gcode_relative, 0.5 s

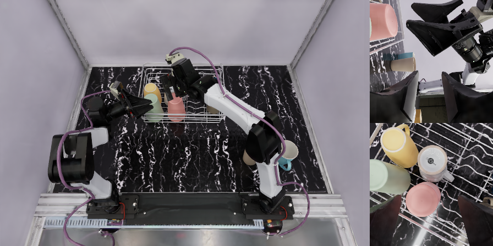R 427 51 205, 69 37 -62, 47 -88 0, 86. L 336 162 226, 51 -86 3, -4 1 100, 37. Camera -174 12 952, 50 1 -86, 0 -100 -1

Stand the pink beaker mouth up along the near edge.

T1 G91 G1 X-2.1 Y3.5 Z-3.5 A-0.5 B0.7 C1.1 S86.5
T2 G91 G1 X-1.6 Y0.3 Z0.7 A-3.6 B1.2 C-1.4 S38.0
